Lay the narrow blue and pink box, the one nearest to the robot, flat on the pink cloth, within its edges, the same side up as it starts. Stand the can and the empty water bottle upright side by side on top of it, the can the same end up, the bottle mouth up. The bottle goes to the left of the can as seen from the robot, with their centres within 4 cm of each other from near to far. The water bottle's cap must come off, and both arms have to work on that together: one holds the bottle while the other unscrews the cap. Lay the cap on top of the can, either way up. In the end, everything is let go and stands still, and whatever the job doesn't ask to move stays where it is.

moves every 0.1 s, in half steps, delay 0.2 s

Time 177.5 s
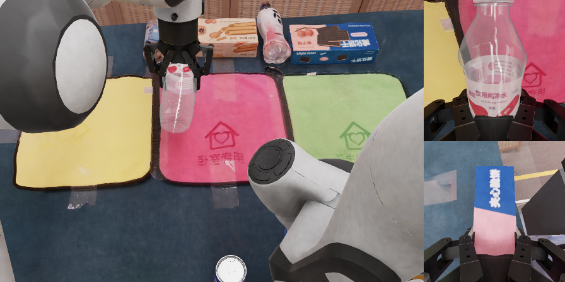C559 R557696305547588494486501401046e550541253 L483679385498595469600500494054e452564302

R495496516
R495494512
R495492512
R495494512
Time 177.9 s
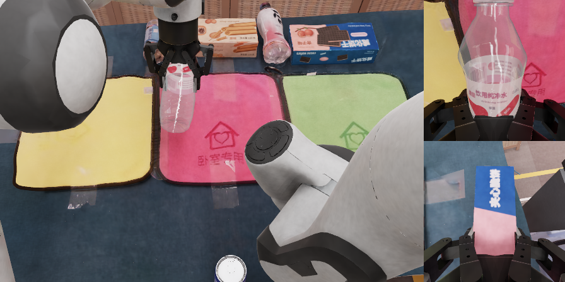C559 R556693309546589493485500401046e550541250 L483679385498595469600500494054e452564302

R495494512
R498496508
R500498504
hold
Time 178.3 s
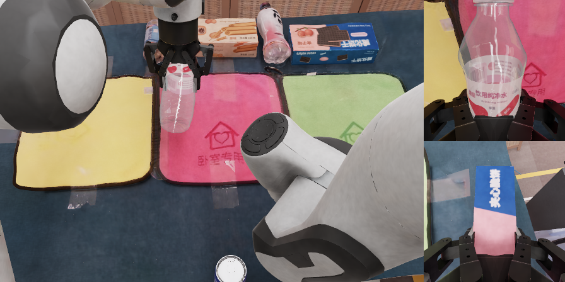C559 R554692312546589493485500401046e550541251 L483679385498595469600500494054e452564302

hold
hold
hold
R487494511 L478480493508508498490
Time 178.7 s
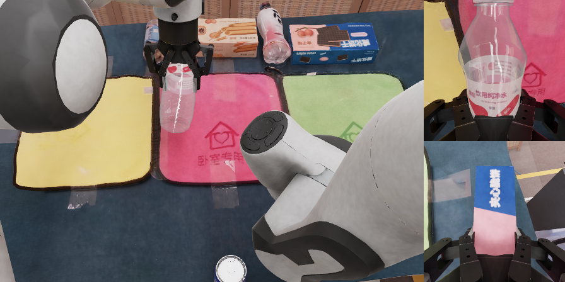C559 R555691312546588493485500401046e550541251 L483679385498595469600500494054e452563301

R477490525500498500490 L457462484516516499490
R474488531 L445452477520516499490
R474494535500498500490 L447460473518516499490
R468500538500496498490 L451472477518518497490
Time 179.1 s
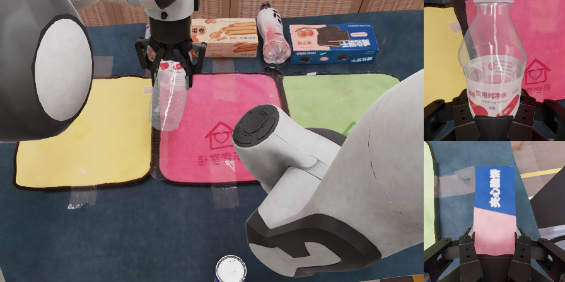C559 R551690315546589494486500401046e552541254 L478673383497597476599500487054e450558295

R459500546500496500490 L443470475518518497490
R476500529 L463478484512510497490
R476500531498496498490 L465486482510510497490
R464500538500494496490 L459492484512516495490
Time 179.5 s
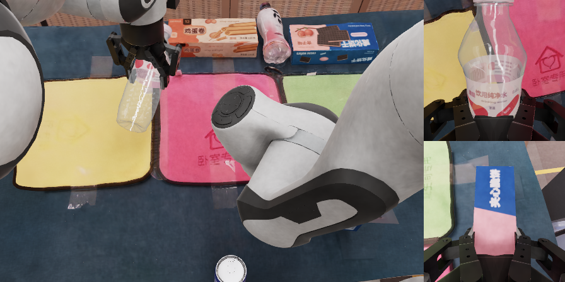C559 R544690323546589495488500401046e560542267 L467666378497599489597500475054e447548281

R447500557500496500490 L437486474518516495490
R474502541 L455484477512510497490
R474500535500496498490 L471496482510510495490
R460498536502494498490 L471504486512514493490
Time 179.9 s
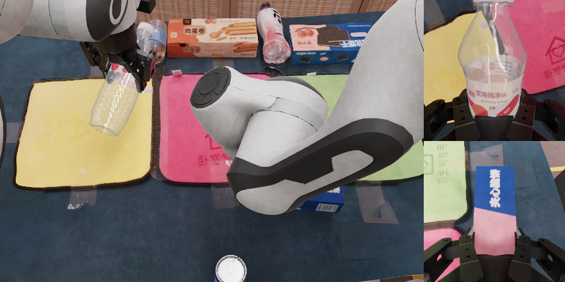C559 R537690332546589495491499400046e570546282 L457663374499600499594500466054e446544272

R447500555500494500490e497532558 L445502479516516493490
R472504540 L459498480512512497490
R474504537498496498490 L477498489510512495490
R462498542 L476500491513516491490
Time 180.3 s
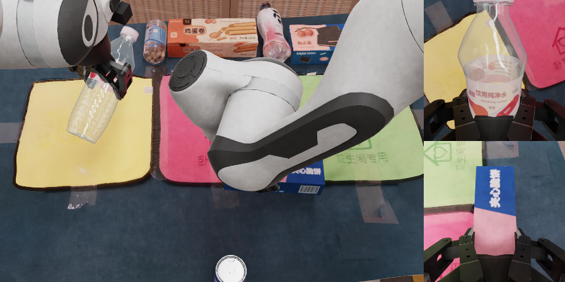C559 R529690340546589498495500400046e571551291 L449663371504600508590500457054e445541264

R447498555500494498490 L457502482517516489490
R468502538 L467500482510510495490
R472504534500496500490 L481500489510512495490
R464500542500496500490 L482498495513516491490
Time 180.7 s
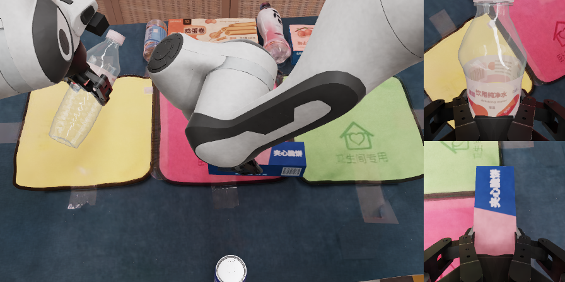C559 R522689348547588499497500400046e569557299 L443663369510598516586500449054e445540259

R449500557498494500490 L467500486517518487490
R470502532 L479502487508512492490
R474508531500496498490e475522519 L488498493511514491490
R468512540500494498490e469526520 L486498497517520487490
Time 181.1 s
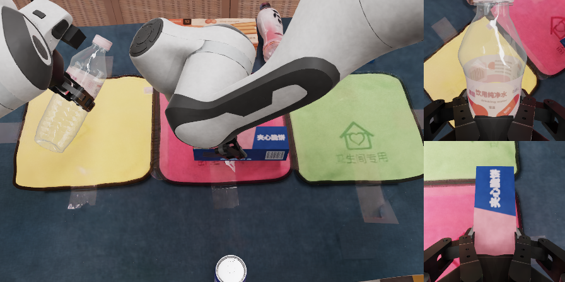C559 R513690358546589500500500400046e566563306 L436663365518595524580500440054e444540256

R462512538 L478500493515516487490
R479528521 L483500489513518487490
R497540510 L496496496517524483490
R496542506 L494496500521526475490
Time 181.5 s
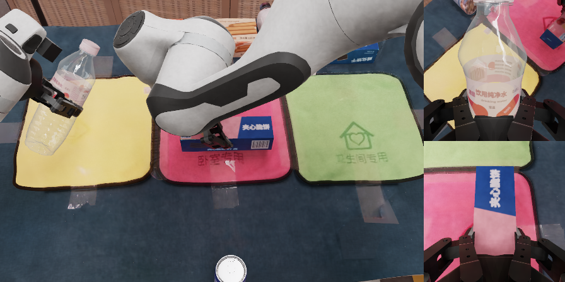C559 R507692364547588501503500400046e561568310 L432663364527591530574500433054e443539254

R492534504 L494502500519528475490
R496512500 L506500508515528477490
R500504502 L504498508515526477490
R500502500500498500540 L502498504513526475490
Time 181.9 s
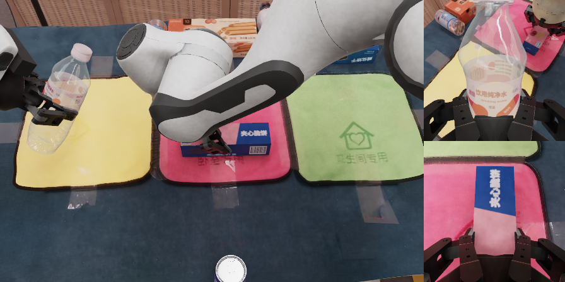C559 R507700366547588501503499400046e560573314 L432662363548581535558500419054e439540256

R500502500500498500540 L500498502514528473490
R498500498500498500540 L500500504512528473490
R500500498500498500533 L502498506512528473490
R500478498500504500524 L502498502510528473490
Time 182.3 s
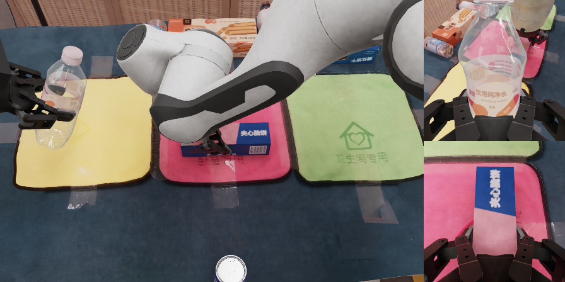C559 R507700366547588501503500400057e560573314 L433662363568567531542500409054e435542265

R500456498500510500515 L500498502508526472490
R500432496500514498506 L498500502505524476490
R498426492500516498500 L498500502503522480490
R499430490498516498500 L500496500503520482490
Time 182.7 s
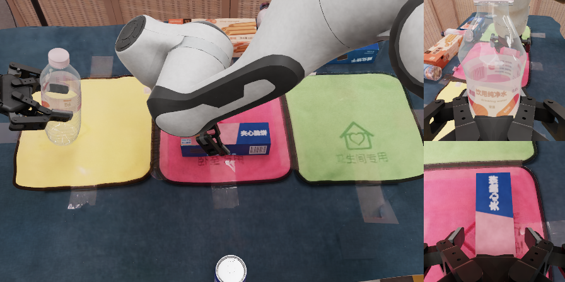C559 R507694366547588499498500400085e560571312 L433662363584550521524500403054e429548277

R497438474498516500500 L500496498501518482490
R498444458498518500500e494460460 L498500498501518480490
R497446444498518498500e493454452 L500500500501520480490
R498464464500510498500 L498500502501514488490
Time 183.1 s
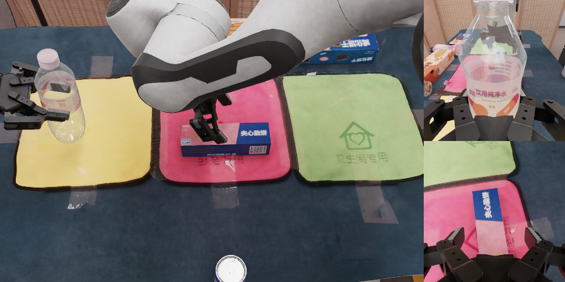C559 R507680363547588493486500401085e561564306 L433661363592537511511500401054e425554286

R496484458500510500500 L498500500498506496490
R497502440498516500500 L500496496
R496496422498518500500 L502498496
R493488448500510500500
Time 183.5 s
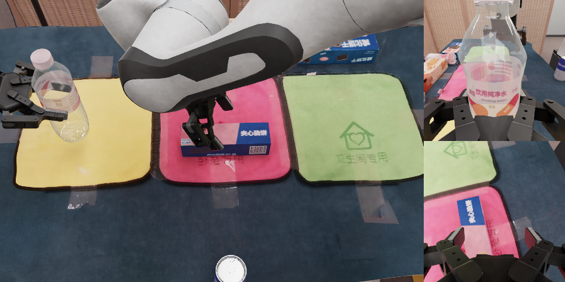C559 R506674353547587488476500403085e559558299 L433661363595531504504500400054e421558291

R495494450500510500500
R497504440500516500500
R494506422500518500500
R495498446500510500500
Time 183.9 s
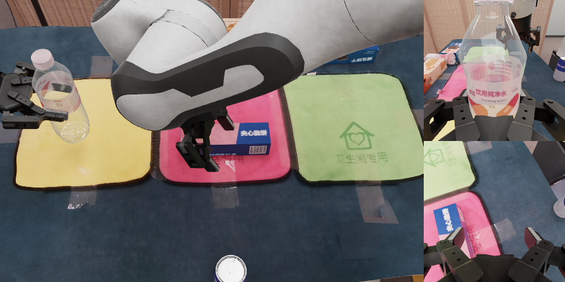C559 R505673341547587483466500406085e559554294 L433661363595531504504500400054e421558291

R497498450498512500500
R497502442498516500500
R496504424500516498500e487476453
R493500444502510500500e485478455
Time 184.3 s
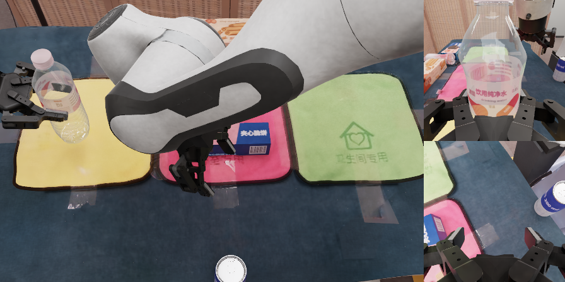C559 R504673329545586478457500410085e559551289 L433661363595530504504500400054e421558291

R493498448500512500500
R497502442498516500500
R498504430498516500500
R495500446500510500500
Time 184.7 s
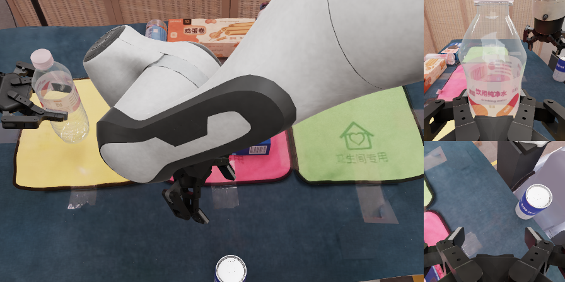C559 R503673318544586475449501414085e557547282 L433661363595530504504500400054e421558291

R496498458500510500500
R496502464498510500500
R498502464500508500500
R498500470502506500500
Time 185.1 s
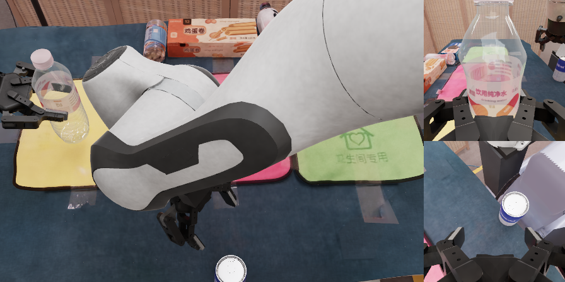C559 R502674306542586469441500419085e556545275 L433661363595530504504500400054e421558291

R497500476500506500500
R499502482
R499502484498504502500
R497500484
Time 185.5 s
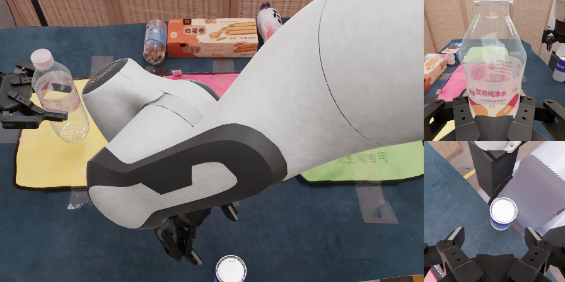C559 R502674300541586468438501422085e555543271 L433661363595530504504500400054e421558291

R499500484500504500500
R499500484
R499500488
R500500494
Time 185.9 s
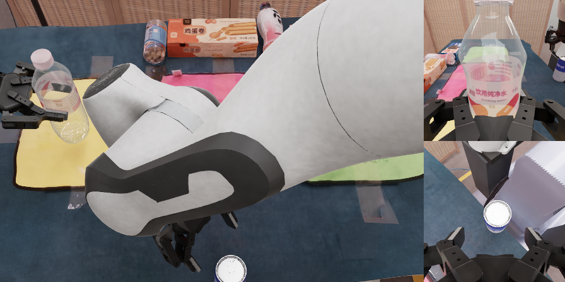C559 R501674297540586467435500424085e554543269 L433661363595530504504500400054e421558291

hold
hold
hold
hold
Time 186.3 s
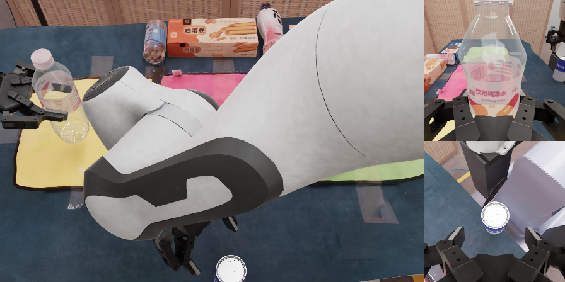C559 R501674296540586466435500424085e554543268 L433661363595530504504500400054e421558291

hold
R509522490
R519544481
R527564476
R525566477
R515542487
R511532489
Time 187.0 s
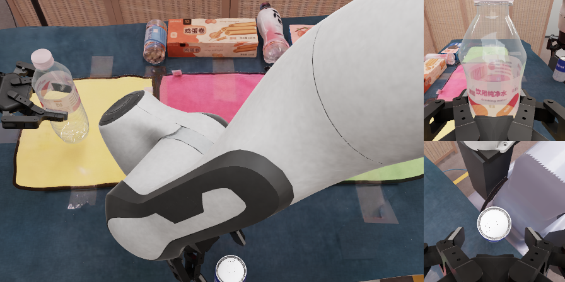C559 R505683292539585466435500424085e555544272 L433661363595530504504500400054e421558291

R511528491
R509522490502502500460
R504512496500502500460e494502502
R500498504500500500460
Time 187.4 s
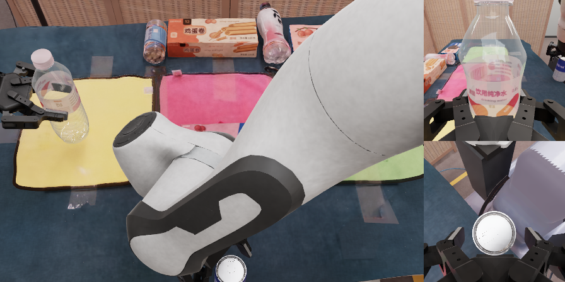C559 R508690289539586466435500424084e555545277 L433661363595530504504500400054e421558291

R498498500500498498460
R500500498500500500460
R500500500500500500460
R500488500500500500460
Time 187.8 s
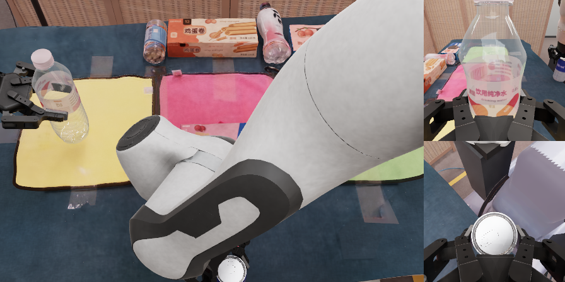C559 R508690289539586466435500424052e554545276 L433661363595530504504500400054e421558291

R500474500500500500460
R500444500500500500460
R500424498
R500412496
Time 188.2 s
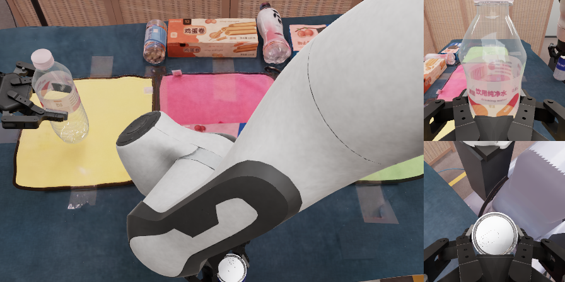C559 R508687290539586466434499425051e554544271 L433661363595530504504500400054e421558291

R498412496
R498448498
R498484500e504498492
R500506498e507498522
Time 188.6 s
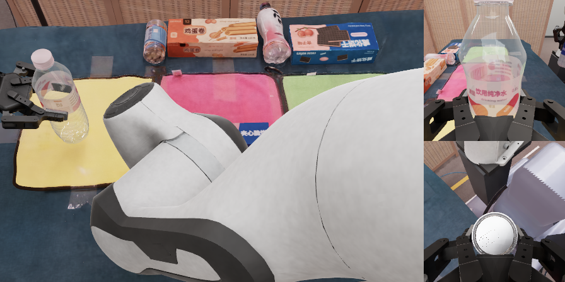C559 R509671290539586467435501424051e551541247 L433661363595530504504500400054e421558291

hold
R498496502
R496496500
hold
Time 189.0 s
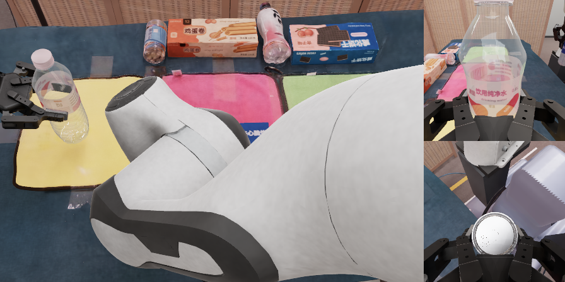C559 R509671290539586466435499424051e552541247 L433661363595530504504500400054e421558291

hold
hold
hold
hold
hold
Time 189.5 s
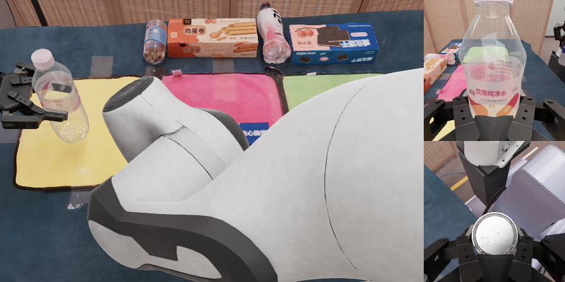C559 R508670289539586466435500424051e552541247 L433661363595530504504500400054e421558291

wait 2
R505490526
R509478553
R512482575
R512494575
R510504569
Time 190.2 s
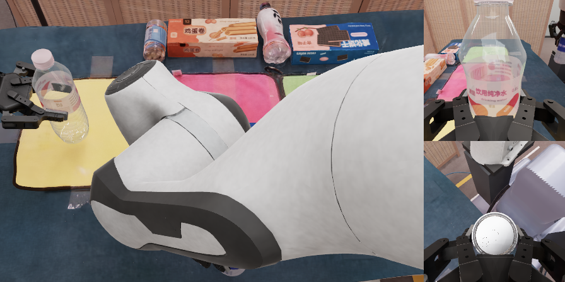C559 R510668296539586467435500424051e553541250 L433661363595530503504500400054e421558291

R505502546
R507498546
R509498555
R510498573
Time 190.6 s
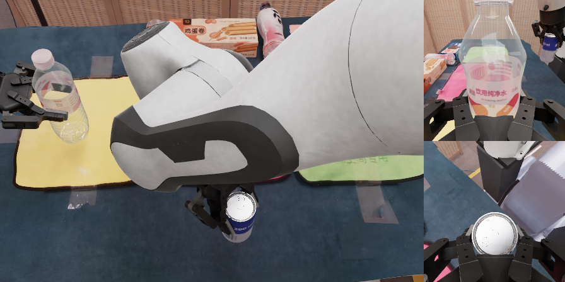C559 R512668309538586466434499424051e555542263 L433661363595530503504500400054e421558291

R507500554
R507500548
R507496552
R510496571
